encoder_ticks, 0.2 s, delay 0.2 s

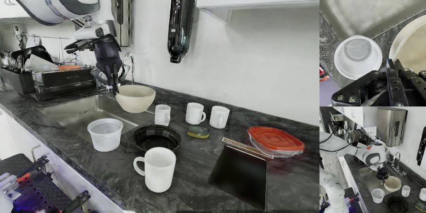R joints 8 -32 -13 -154 -17 129 124, 395 -56 333, 12 -12 -98, 87 -47 17, 3. Camera 24 -474 499, 79 49 -37, 55 -83 7
2137,1685,1903,294,1857,3520,3456,3

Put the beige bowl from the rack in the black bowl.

2056,1731,1864,303,1808,3559,3492,0
